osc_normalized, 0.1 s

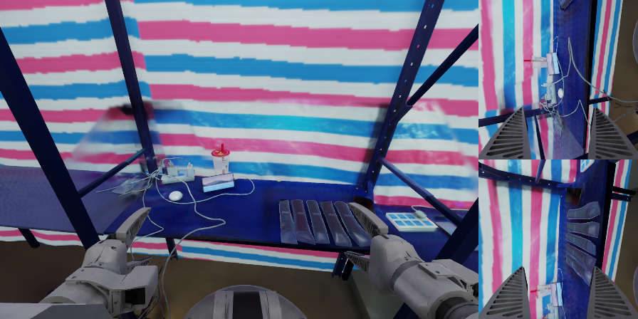R 114 -260 183, 93 0 -36, -36 0 -93, 119. L 108 260 173, 93 0 -38, -38 3 -93, 119. Base. Camera -241 25 565, 89 0 -46, 0 -100 0

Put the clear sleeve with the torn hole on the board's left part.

[0.000, 0.000, 0.000, 0.000, 0.000, 0.000, -0.98, 0.000, 0.000, 0.000, 0.000, 0.000, 0.000, -0.99, 0.027, 0.015, 0.000]
